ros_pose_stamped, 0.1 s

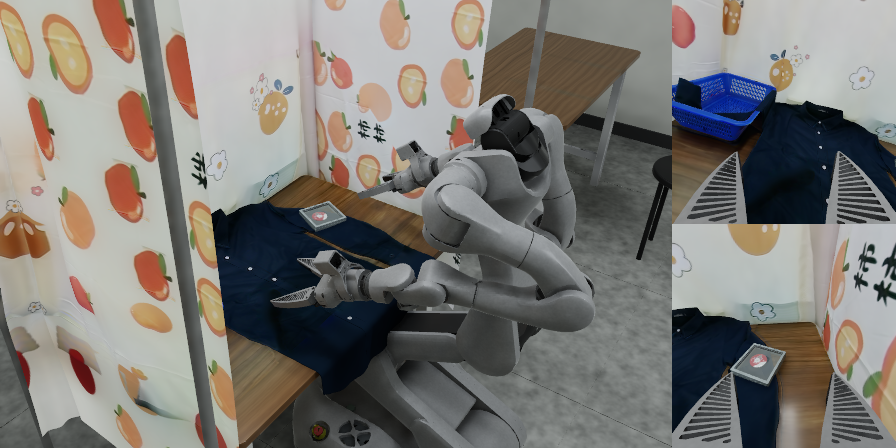R 447 -243 137, 84 2 -54, -1 -100 -4, 119. L 347 275 160, 92 4 -39, 15 -95 28, 119. Camera -527 1276 1236, 49 -67 -56, -81 -59 0
right_pose: {position: {x: 0.4471, y: -0.2433, z: 0.1373}, orientation: {x: -0.877, y: 0.013, z: -0.480, w: 0.017}}
right_gripper: {position: 0.1190}
left_pose: {position: {x: 0.3471, y: 0.2753, z: 0.1603}, orientation: {x: 0.821, y: 0.142, z: 0.549, w: 0.073}}
left_gripper: {position: 0.1190}

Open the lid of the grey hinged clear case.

right_pose: {position: {x: 0.4655, y: -0.2396, z: 0.1270}, orientation: {x: -0.892, y: 0.023, z: -0.452, w: 0.017}}
